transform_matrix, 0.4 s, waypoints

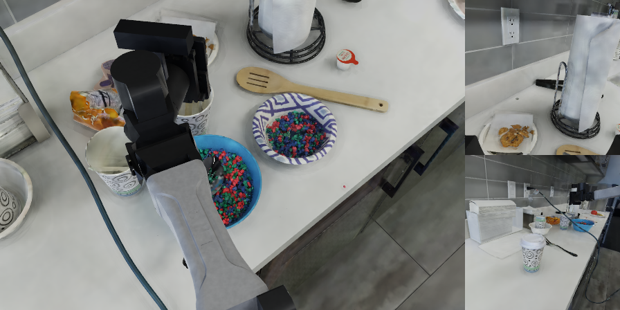R 604 -201 182, 70 -70 -14, -70 -71 9, 43. Camera 156 12 762, 41 -27 -87, -54 -84 1
matrix: 0.159 -0.696 0.700 0.604 -0.035 -0.713 -0.700 -0.201 0.987 0.087 -0.138 0.182; gripper: 0.043

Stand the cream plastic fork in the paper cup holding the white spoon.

matrix: 0.035 -0.705 0.709 0.582 -0.020 -0.709 -0.704 -0.197 0.999 0.011 -0.039 0.259; gripper: 0.045
